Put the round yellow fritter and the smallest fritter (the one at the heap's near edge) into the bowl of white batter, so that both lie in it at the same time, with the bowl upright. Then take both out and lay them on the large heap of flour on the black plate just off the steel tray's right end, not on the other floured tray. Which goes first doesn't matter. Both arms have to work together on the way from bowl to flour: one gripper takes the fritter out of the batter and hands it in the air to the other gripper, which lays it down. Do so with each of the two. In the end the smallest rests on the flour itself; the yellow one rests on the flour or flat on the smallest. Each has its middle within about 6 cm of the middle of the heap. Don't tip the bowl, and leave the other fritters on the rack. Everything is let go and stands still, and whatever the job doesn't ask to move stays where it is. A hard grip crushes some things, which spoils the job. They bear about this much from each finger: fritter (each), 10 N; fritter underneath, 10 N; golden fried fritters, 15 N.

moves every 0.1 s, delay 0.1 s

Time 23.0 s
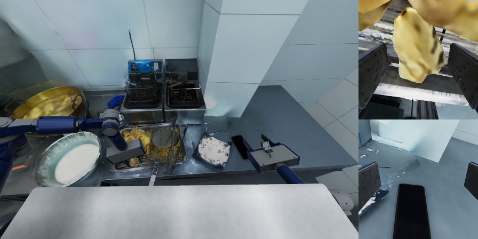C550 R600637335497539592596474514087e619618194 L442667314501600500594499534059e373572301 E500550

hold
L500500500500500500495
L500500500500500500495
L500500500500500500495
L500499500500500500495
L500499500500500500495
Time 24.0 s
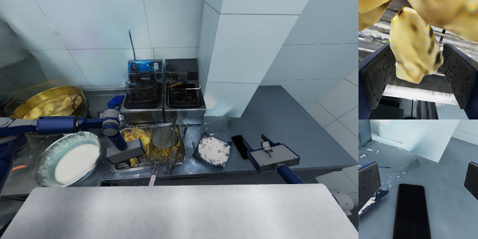C550 R600637335497539592596474514087e619618194 L442667314501600500594499534046e374572301 E500550

L500500500500500500495
L500500500500500500495
hold
hold
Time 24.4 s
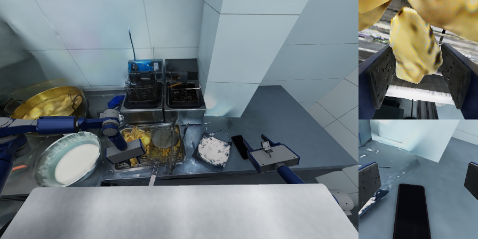C550 R600637335497539592596474514087e619618194 L442667314501600500594499534042e374572301 E500550

hold
L500500500500500500508
hold
hold
hold
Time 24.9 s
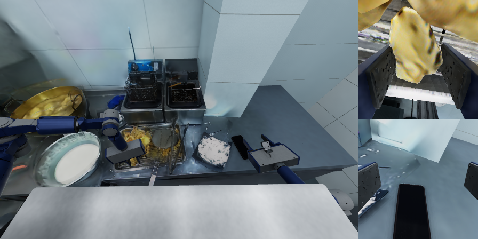C550 R600637335497539592596474514087e619618194 L442667314501600500594499534042e373572301 E500550

L500494500
L500490499
L500484499
L500478497
L500474495
L500473493
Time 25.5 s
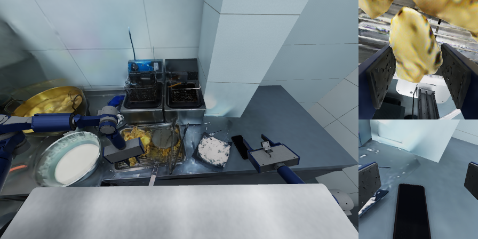C550 R600637335497539592596474514087e619618194 L442660312501600500594499533042e373569302 E500550

L500480494
L500487497
L500493499
hold
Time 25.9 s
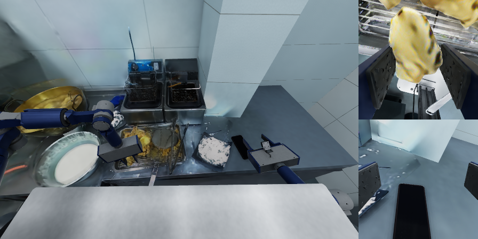C550 R600637335497539592596474514087e619618194 L442653310501600500594499533042e372566302 E500550

hold
hold
L497495500500498500500
L495489500500496500500
L490478501500492500500
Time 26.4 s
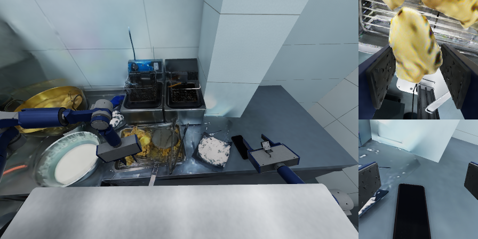C550 R600637335497539592596474514087e619618194 L442651310501600500594499535042e371564301 E500550

L484469502500489500500
L470466503500482500500
L459465504500477500500
L448477506500474500500
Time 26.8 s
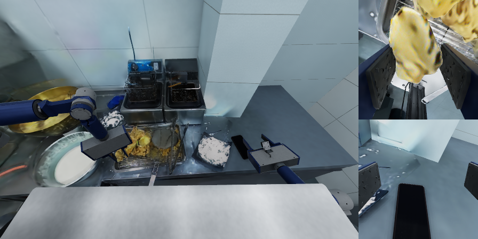C550 R600637335497539592596474514087e619618194 L432638311501600499584500555042e362559295 E500550

L441489506500472500500
L438494505500472500500
L438496506500472500500
L440498506500472500500
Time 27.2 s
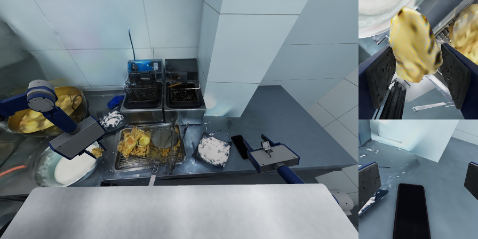C550 R600637335497539592596474514087e619618194 L410633313501600500559500580042e347558280 E500550

L443499504500474500500
L453510503500479500500
L463521503500484500500
L476533502500490500500
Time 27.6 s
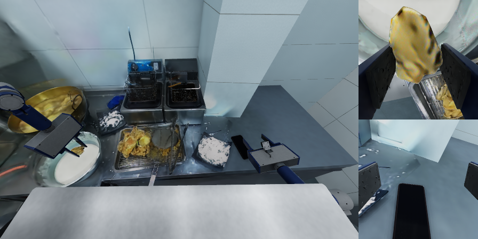C550 R600637335497539592596474514087e619618194 L385635316501600501522499597042e338560262 E500550

L486541500500495500500
L492544499
L496545499
L498537499
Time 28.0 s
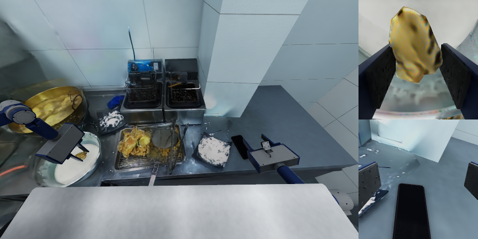C550 R600637335497539592596474514087e619618194 L379652316501600501514499599042e337564259 E500550

L498528499
L499519499
L500512499
L500508499
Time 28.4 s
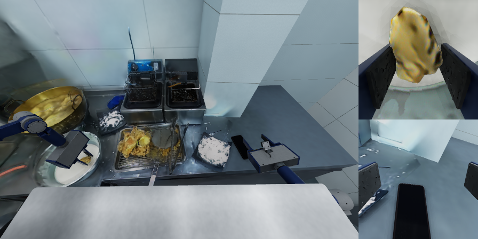C550 R600637335497539592596474514087e619618194 L378663316501600501514499599042e338566259 E500550

L500507500
L500504500
hold
hold
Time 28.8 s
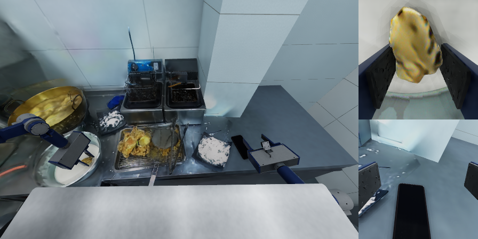C550 R600637335497539592596474514087e619618194 L378666316501600501514499599042e338567260 E500550

hold
L500499500500500500524
L500499500500500500524
L500500501500500500506
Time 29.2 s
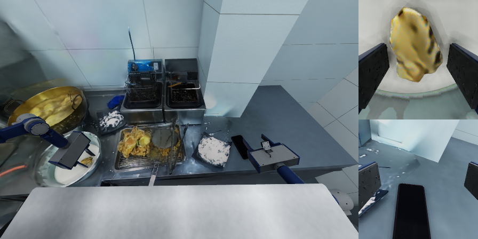C550 R600637335497539592596474514087e619618194 L378666316501600501514499599062e338567260 E500550

hold
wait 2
L500494500
L500488500
L501475500
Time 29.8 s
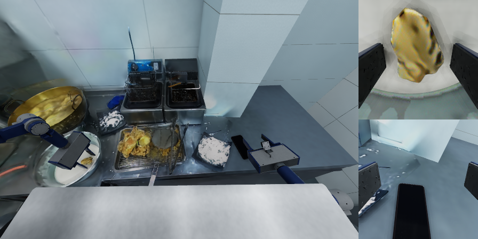C550 R600637335497539592596474514087e619618194 L378665316501600500514500599065e338567260 E500550

L501464501
L502452501
L503445501
L511451505500499501520
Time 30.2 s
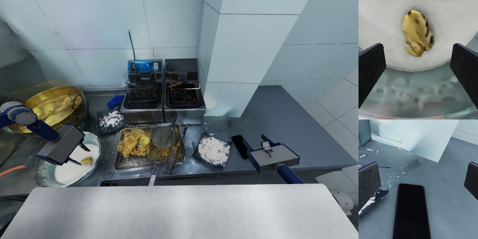C550 R600637335497539592596474514087e619618194 L379648315501600500515500599065e337563259 E500550

L518458508500498501520
L531471513501498502505
L542483517501496503500
L549492520500496504500
